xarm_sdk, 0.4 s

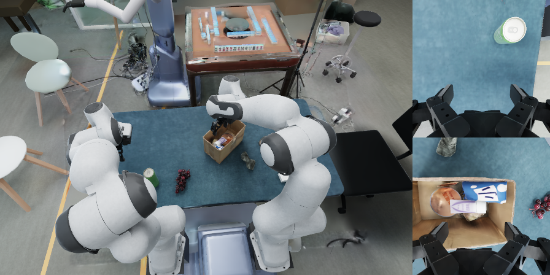R 514 -47 199, -13 13 -98, -69 70 19, 85. L 374 440 249, 0 0 -100, -100 -4 0, 85. Camera -181 38 1169, 56 -1 -83, -5 -100 -2
right.set_servo_cartesian([513.5, -47.0, 198.6, 169.2, -0.2, -135.2])
right.set_gripper_position(848)
left.set_servo_cartesian([374.5, 439.8, 249.1, 179.9, -0.2, -87.5])
left.set_gripper_position(848)

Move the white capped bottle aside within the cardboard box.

right.set_servo_cartesian([511.2, -45.9, 108.2, 169.7, -0.1, -135.3])
right.set_gripper_position(849)
left.set_gripper_position(849)
